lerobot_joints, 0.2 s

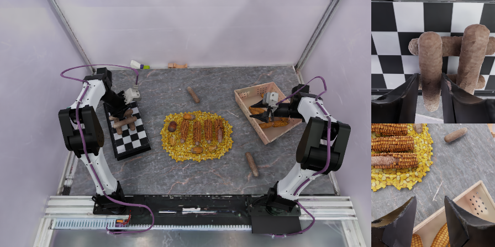R joints -15 101 68 -50 -72 -102, 362 -244 149, 28 91 -30, 93 -19 31, 37. L joints 7 115 92 -62 17 75, 394 337 83, 12 -29 -95, -93 -37 -1, 25. Camera -153 0 959, 49 4 -87, 1 -100 -4
{"right_j1.pos": -15.4, "right_j2.pos": 101.5, "right_j3.pos": 68.2, "right_j4.pos": -50.5, "right_j5.pos": -72.2, "right_j6.pos": -101.9, "right_grip.pos": 44, "left_j1.pos": 7.2, "left_j2.pos": 115.1, "left_j3.pos": 92.3, "left_j4.pos": -62.0, "left_j5.pos": 17.2, "left_j6.pos": 74.6, "left_grip.pos": 30}

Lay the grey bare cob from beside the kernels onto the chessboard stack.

{"right_j1.pos": -15.4, "right_j2.pos": 101.5, "right_j3.pos": 68.2, "right_j4.pos": -50.5, "right_j5.pos": -72.2, "right_j6.pos": -101.9, "right_grip.pos": 45, "left_j1.pos": 7.1, "left_j2.pos": 117.2, "left_j3.pos": 93.6, "left_j4.pos": -62.8, "left_j5.pos": 17.0, "left_j6.pos": 75.0, "left_grip.pos": 45}
